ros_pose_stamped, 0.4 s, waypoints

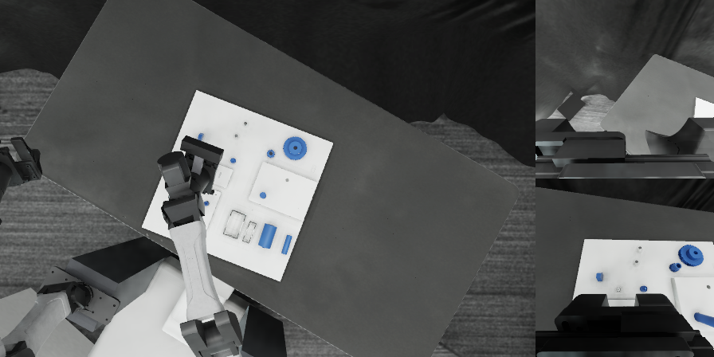R 436 108 36, 61 4 -79, 12 -99 4, 9. L 274 451 221, 60 44 -67, 57 -82 -3, 74. Camera 442 -57 1194, 4 2 -100, 47 -88 0
right_pose: {position: {x: 0.4356, y: 0.1080, z: 0.0355}, orientation: {x: -0.945, y: -0.064, z: -0.321, w: 0.001}}
right_gripper: {position: 0.0093}
left_pose: {position: {x: 0.2745, y: 0.4514, z: 0.2214}, orientation: {x: -0.875, y: -0.266, z: -0.382, w: 0.132}}
left_gripper: {position: 0.0739}

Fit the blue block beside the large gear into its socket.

right_pose: {position: {x: 0.4359, y: 0.1083, z: 0.0319}, orientation: {x: -0.945, y: -0.064, z: -0.320, w: 0.001}}
right_gripper: {position: 0.0000}
left_pose: {position: {x: 0.2745, y: 0.4512, z: 0.2214}, orientation: {x: -0.875, y: -0.266, z: -0.381, w: 0.132}}
